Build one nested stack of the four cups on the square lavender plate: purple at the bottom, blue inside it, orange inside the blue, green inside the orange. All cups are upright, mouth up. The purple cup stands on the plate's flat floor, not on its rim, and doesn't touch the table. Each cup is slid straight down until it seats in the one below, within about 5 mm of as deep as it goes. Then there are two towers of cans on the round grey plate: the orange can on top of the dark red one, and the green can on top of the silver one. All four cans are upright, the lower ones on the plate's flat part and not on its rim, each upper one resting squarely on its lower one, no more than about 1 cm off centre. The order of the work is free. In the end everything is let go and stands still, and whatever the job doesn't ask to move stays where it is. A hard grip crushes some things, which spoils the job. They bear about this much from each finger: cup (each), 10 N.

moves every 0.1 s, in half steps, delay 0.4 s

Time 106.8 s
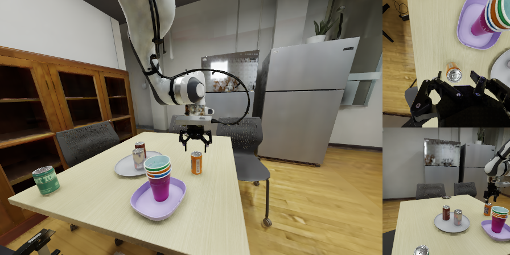C515 R507566382500600495402501521087e462435297

R510492530512498499500
R506494525510498500500
R502498516506498501500
R502500509
hold
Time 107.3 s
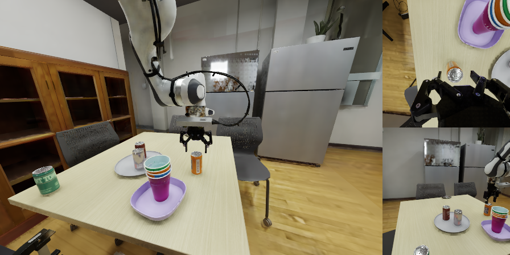C515 R508567384500600496402501520087e462436298

hold
hold
hold
R498516501
R500530503
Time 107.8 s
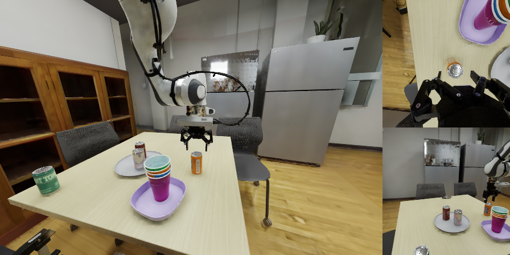C515 R509566386500600500402500519087e462437298

R499540506
R500542507
R502534509
R502526506
R502520503
R501518502
R500518500
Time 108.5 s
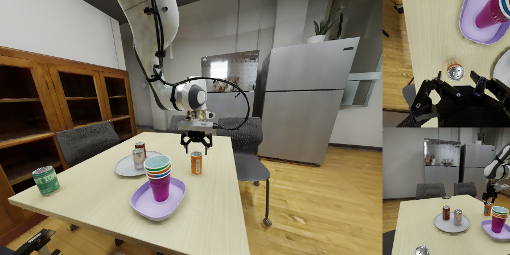C515 R508572387499600500402499519087e464439300

R500520500
R500514500
R500508500
hold
hold
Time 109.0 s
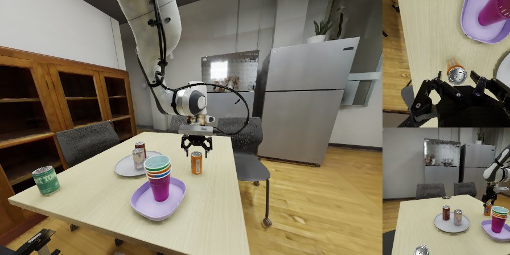C515 R509576387499600500402499520087e465442301

hold
hold
R500500500499500498460
R500500500499500498460
R502500499499500498460
R502500499499500498460
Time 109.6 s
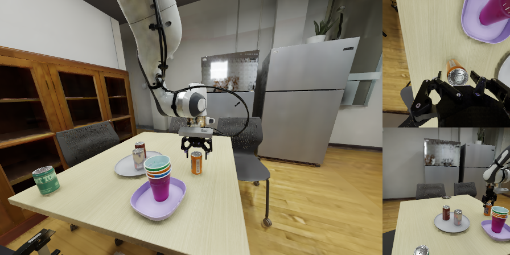C515 R508577387499600500402499520087e465443302

R502500499499500498460
R502500499499502498460
R500500497500502500460
R500500497500502500460
hold
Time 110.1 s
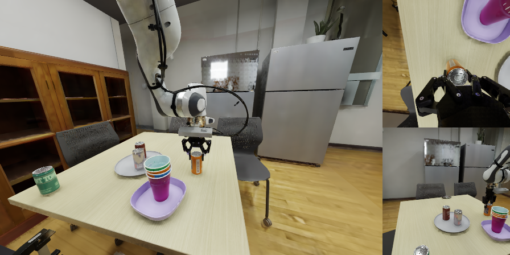C515 R508577387499600500402499519059e464443302

hold
hold
hold
R494472502
R488446504
R454426519
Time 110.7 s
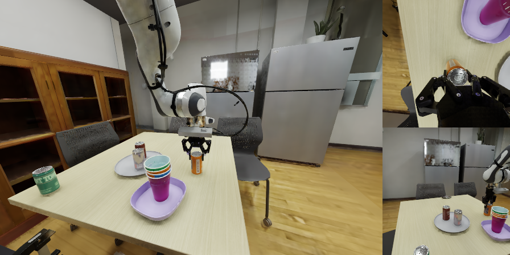C515 R508577387500600500402500520059e464443302

R419408532
R394410535
R385420530
R389432522
R422452505
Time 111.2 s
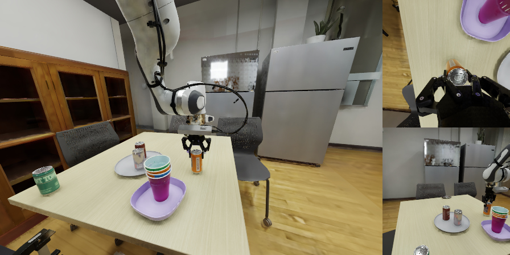C515 R507574389500600501402500520059e463442302

R428456503
R428454503
R417450512
R429454505
R424450509
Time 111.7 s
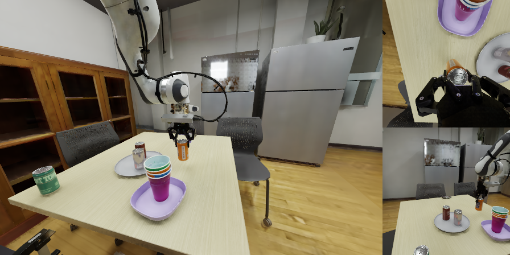C515 R490564398501600501402500520059e455436302

R423448510
R416444514
R433452510
R431450514
R427450516
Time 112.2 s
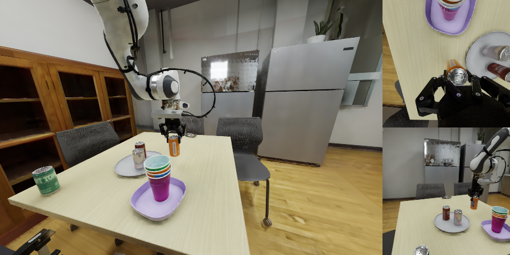C515 R479560403500600501402500520059e451434303

R419446522
R435452516
R431450518
R428450521
R421446524
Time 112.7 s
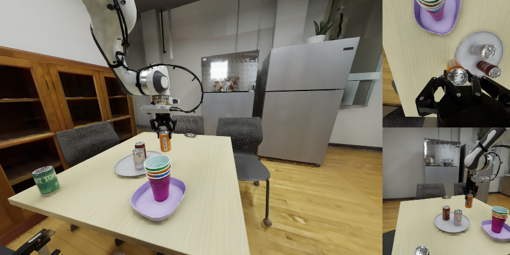C515 R466555407500600501402500520059e446433303

R436454517
R433452520
R429452522
R420448526
R435458520
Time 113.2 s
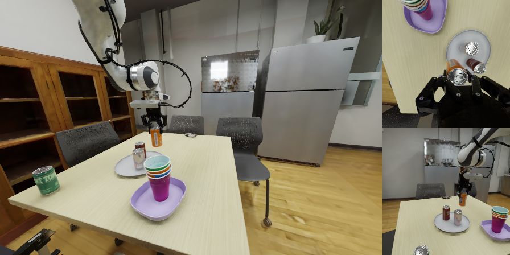C515 R453549413500600501402500520059e441432304

R431462524
R430468527
R427470529
R433474527
R445494523
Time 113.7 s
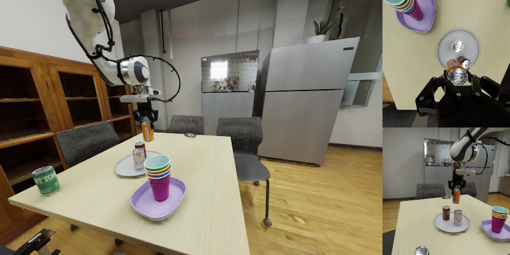C515 R442544417500600501402500520059e437432305

R460508517
R472518513
R478520511
R480514510
R480508510
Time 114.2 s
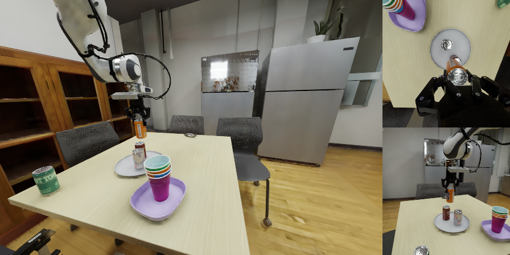C515 R430540421500600502402500520059e433434307

R478504511
R479504513
R479504513
R483500510
R486496511
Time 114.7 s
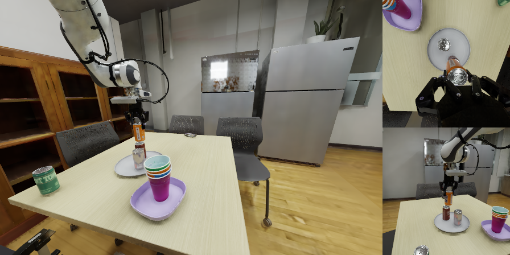C515 R427546422500600500402500520059e432437310

R489492508
R490490510
R492490509
R490490507
R492492506
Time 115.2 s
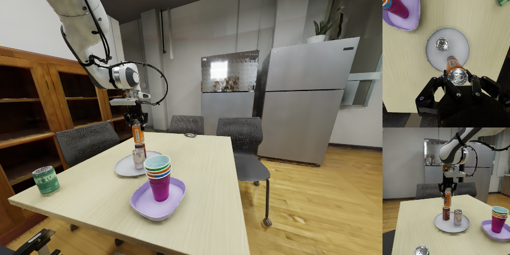C515 R425548423500600499402501520059e432439311

R491494502
R494496499
R498498497
R499500496
R499500496
